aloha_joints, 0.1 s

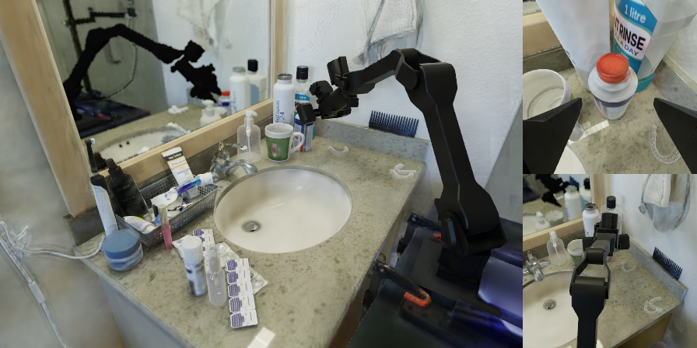R joints -39 131 101 -12 -11 -9, 495 -362 125, 68 -32 -65, -43 -90 -1, 86. Camera 63 551 496, 50 -71 -51, -82 -57 0
[-0.684, 2.290, 1.772, -0.214, -0.185, -0.151, 1.00]

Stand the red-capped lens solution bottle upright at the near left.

[-0.676, 2.337, 1.834, -0.228, -0.184, -0.150, 0.91]
